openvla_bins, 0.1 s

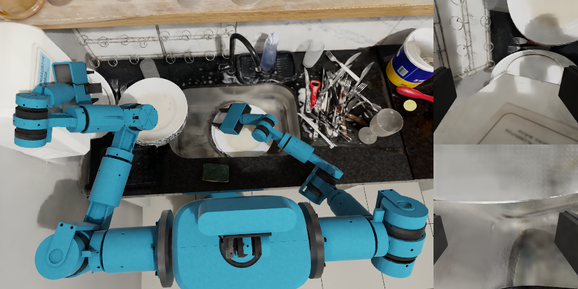R 8 -126 1344, -67 -11 74, -45 85 -28, 72. L -373 -173 856, -3 -29 96, 5 96 29, 72. Camera 1321, 0 -30 -95

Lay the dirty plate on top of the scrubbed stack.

138 133 120 115 134 143 255 128 128 128 128 128 128 255
